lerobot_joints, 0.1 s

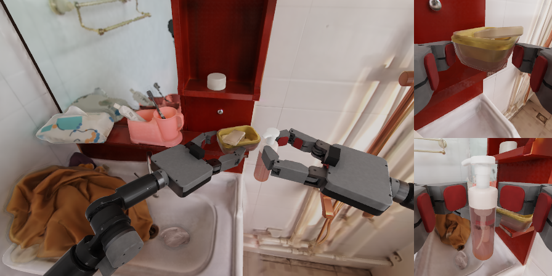R joints -100 46 -104 117 -53 30 -88, 470 -158 136, 53 85 1, 85 -53 -2, 13. L joints -96 -110 143 -98 18 37 -8, 587 -80 34, 69 -70 -17, -71 -70 -5, 91. Torso joints 127. Base. Camera 75 -1 475, 78 -1 -63, -1 -100 0
{"right_j1.pos": -100.1, "right_j2.pos": 46.0, "right_j3.pos": -103.6, "right_j4.pos": 116.7, "right_j5.pos": -53.1, "right_j6.pos": 30.4, "right_j7.pos": -88.1, "right_grip.pos": 12, "left_j1.pos": -96.2, "left_j2.pos": -109.8, "left_j3.pos": 142.8, "left_j4.pos": -97.7, "left_j5.pos": 17.6, "left_j6.pos": 37.2, "left_j7.pos": -8.4, "left_grip.pos": 86, "t1.pos": 126.8, "forward.pos": 0.0, "left.pos": 0.0, "turn_left.pos": 0.0}

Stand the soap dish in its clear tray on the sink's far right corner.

{"right_j1.pos": -100.1, "right_j2.pos": 46.0, "right_j3.pos": -103.6, "right_j4.pos": 116.7, "right_j5.pos": -53.1, "right_j6.pos": 30.4, "right_j7.pos": -88.1, "right_grip.pos": 1, "left_j1.pos": -93.8, "left_j2.pos": -112.1, "left_j3.pos": 143.2, "left_j4.pos": -97.7, "left_j5.pos": 21.7, "left_j6.pos": 38.2, "left_j7.pos": -8.8, "left_grip.pos": 85, "t1.pos": 126.8, "forward.pos": 0.0, "left.pos": 0.0, "turn_left.pos": 0.0}
